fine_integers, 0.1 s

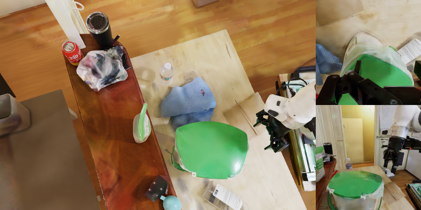R 403 70 267, 22 23 -95, -21 96 19, 84. Camera 800 178 1283, -3 -25 -97, -100 8 1
40263,7050,26730,-2717,28630,3130,8425

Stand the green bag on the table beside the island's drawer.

43119,5099,34112,-4221,27509,3500,8425
